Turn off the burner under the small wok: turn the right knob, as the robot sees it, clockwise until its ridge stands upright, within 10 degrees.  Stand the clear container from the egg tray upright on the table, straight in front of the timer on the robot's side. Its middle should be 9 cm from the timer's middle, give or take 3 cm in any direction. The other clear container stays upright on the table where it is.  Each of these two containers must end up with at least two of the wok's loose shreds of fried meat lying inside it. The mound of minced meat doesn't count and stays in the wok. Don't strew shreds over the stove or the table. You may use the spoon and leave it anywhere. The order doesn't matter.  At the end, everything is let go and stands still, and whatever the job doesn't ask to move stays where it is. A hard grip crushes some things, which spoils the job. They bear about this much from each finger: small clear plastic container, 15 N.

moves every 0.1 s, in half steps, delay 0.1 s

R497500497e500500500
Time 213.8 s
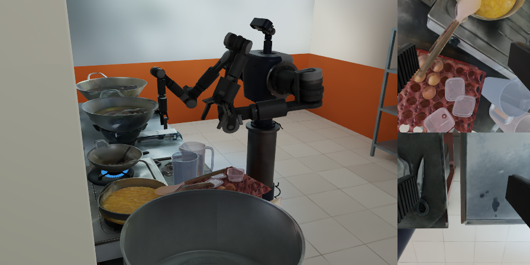C520 R446689787503600500467501595074e487656828 L509620599458589485425475561075e530615642

R492502487497496503500e497498501
R486506469495492507500e497496503
R480508455493490508500e494492504
R477510441490488509500e492490505
R475512427488486510500e491488507
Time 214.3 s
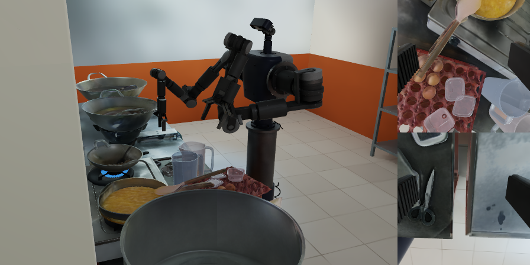C520 R442690779497600496462503592074e487655829 L509620599458589485425475561075e530615642

R481514417486484510500e490486509
R486516403484484509500e488484510
R495518396480484508500e488482510
R505518393479484505500e489482513
R514520390478486503500e486480514
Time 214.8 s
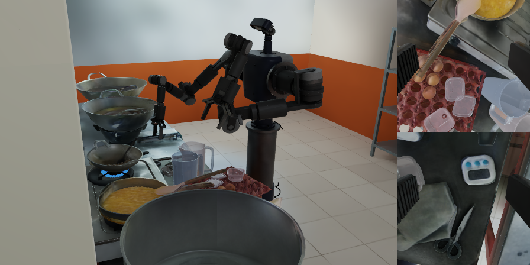C520 R438694752490597478448514584074e484652831 L509620599458589485425475561075e530615642

R526520393477490500500e488478517
R534520395475492497500e487478519
R539522404474494495500e487476519
R541522417476498491500e489476519
R539524427476502489500e487474519
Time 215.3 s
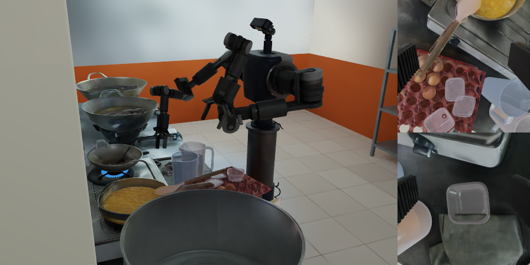C520 R447699722494588453442535574074e481646834 L509620599458589485425475561075e530615642

R534520436477506487500e487472519
R530524453481508487500e488472517
R520522463483510488500e488472517
R511522474484514486500e488474517
R502522482486516486500e489474517
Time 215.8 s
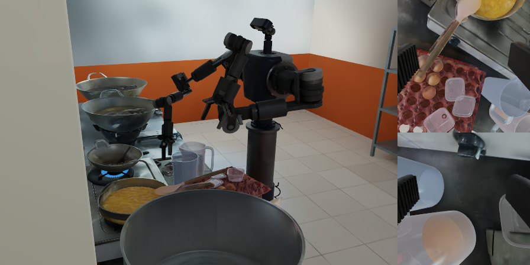C520 R456704706500577436453557568074e478640839 L509620599458589485425475561075e530615642

R494522494489516490500e490476516
R486520497490518492500e492478516
R483518505492516493500e493480512
R482514508494514494500e493482512
R480514510496512494500e497486509
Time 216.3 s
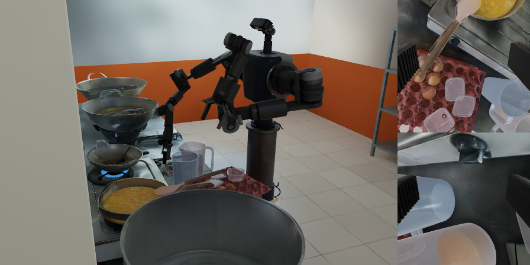C520 R455709703497569428470568566074e476634842 L509620599458589485425475561075e530615642

R485508507495508496500e497490508
R489506507498506499500e498494506
R494502506e499496502
hold
R496498501
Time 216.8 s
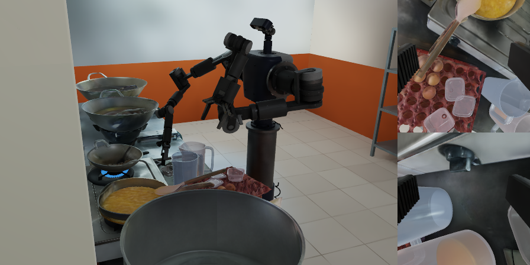C520 R452711704494567426475570567074e475632844 L509620599458589485425475561075e530615642

hold
hold
R501504492500500500460
R504510482500500500460
R500512481501500498460
R498510482499500497463
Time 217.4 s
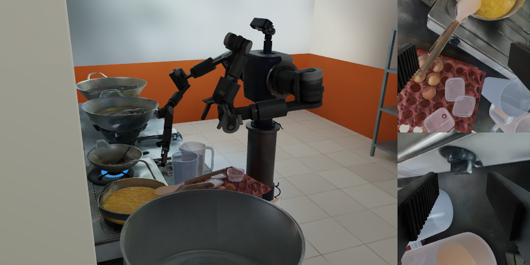C520 R451712702494568427475570567035e475633842 L509620599458589485425475561075e530615642

R497508484498500499482
R499510485500500500495
R500514489500500500505
R500516494500500500505
R501514498500500500505
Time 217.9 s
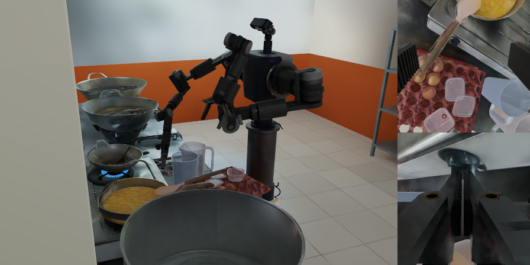C520 R451714699494567426475570566002e475635838 L509620599458589485425475561075e530615642

R501510498500500500505
R500512500500500500505
R500512500500500500505
R500512500
R500510500
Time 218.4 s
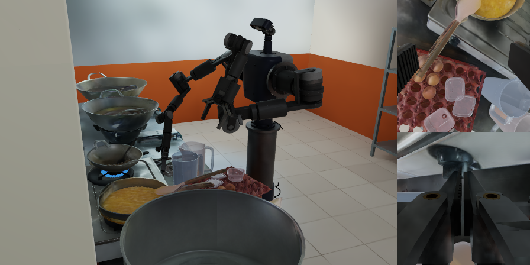C520 R451717699494567426474570566002e476637838 L509620599458589485425475561075e530615642

R500508500
R500508500
R500508500
R502506501
R500506500
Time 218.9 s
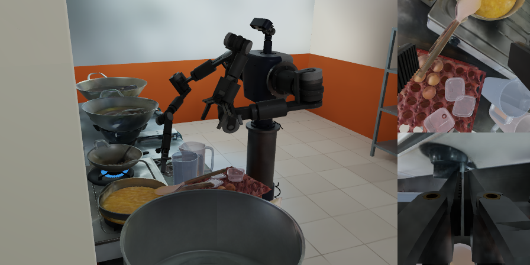C520 R451719699494567426475570566002e477638837 L509620599458589485425475561075e530615642

R500506500
R500506500
R500506500
R500504500
R500504500
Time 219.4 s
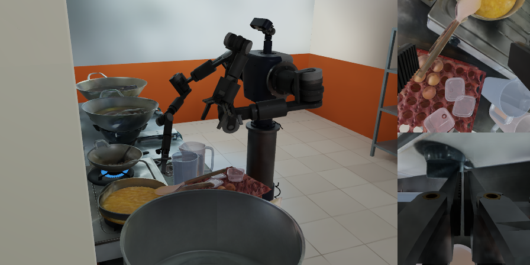C520 R451720699494567426475570566002e477639837 L509620599458589485425475561075e530615642

R500506500
R501506498
R501506498
R500506500
R500506500
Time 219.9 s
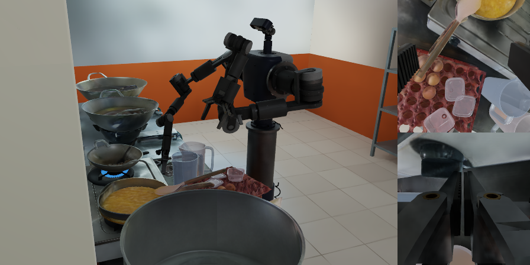C520 R451721698494567426475571566002e478640837 L509620599458589485425475561075e530615642

R500504500
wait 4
R500502500
R501504498
R501504498
R501502496
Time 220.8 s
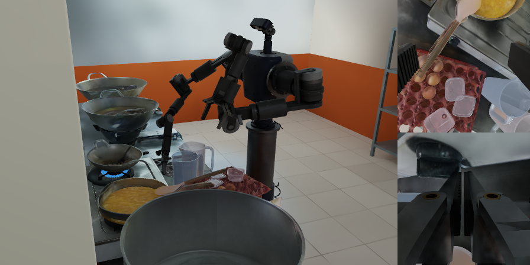C520 R451722698494567426475571566002e478640836 L509620599458589485425475561075e530615642

hold
R501500496
hold
R500500500
hold
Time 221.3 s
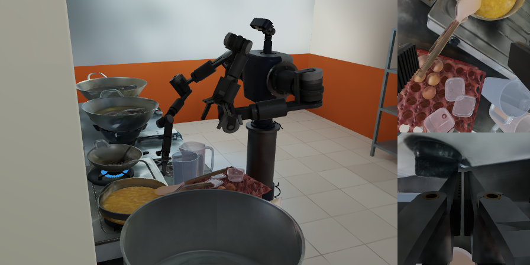C520 R451723698494567426475570566002e478640836 L509620599458589485425475561075e530615642

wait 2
R511472523
R522442546
R517418523501498503524
R506402489501500503524
R510392465499498502516
R514392462
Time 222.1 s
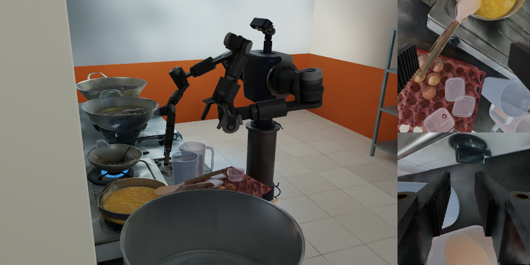C520 R456706701494568427477570567023e473629842 L509620599458589485425475561075e530615642

R512392462
R511388459
R512392460
R514392461
R516394461
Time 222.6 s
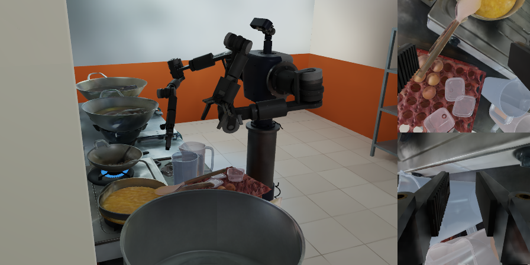C520 R460679692494568427477570567024e467616835 L509620599458589485425475561075e530615642

R519394460
R518392456
R514394454
R514396454
R519396454
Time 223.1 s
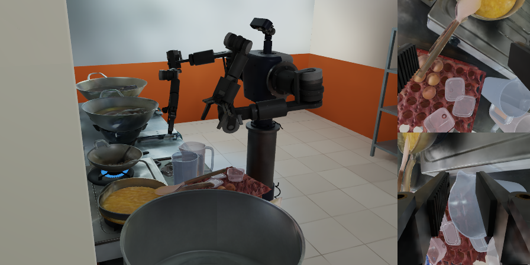C520 R464653681494568427476570567024e463602825 L509620599458589485425475561075e530615642

R512436472
R503478491
hold
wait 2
R497514503e500508506
R486554510499498497500e503530520
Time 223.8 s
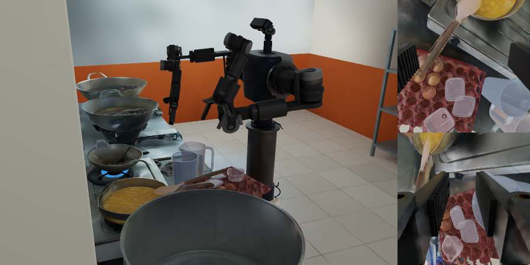C520 R467641676494567426474570566024e462597820 L509620599458589485425475561075e530615642

R474604525498496495500e507554539
R465650545498496493500e513574553
R458680563498500493500e521584565
R457700584502504494500e528584570
R464702600504506499500e533578567
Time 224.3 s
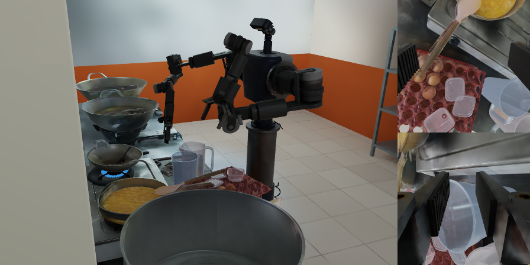C520 R458674685499565424473573563024e465611831 L509620599458589485425475561075e530615642

R471688604506508502500e534566564
R484650592506506502500e529548549
R492596563504504499500e521530531
R498540529e509512512
R500508506
